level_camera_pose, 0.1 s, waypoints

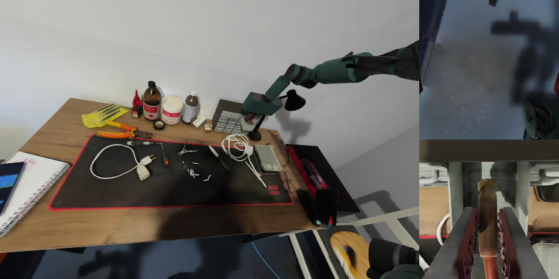R 320 395 561, -2 97 25, 100 0 7, 12. L -397 887 -161, -11 96 27, 92 0 40, 86. Base. Head -28 52. Camera 558, 20 72 67, 96 -27 0
R580599390498597525600500507012 L401722210489596527592500540086 B500500500 E500500

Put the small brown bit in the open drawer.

R580600394498595531600500508000 L401722210488596527592500540086 B500500499 E501500
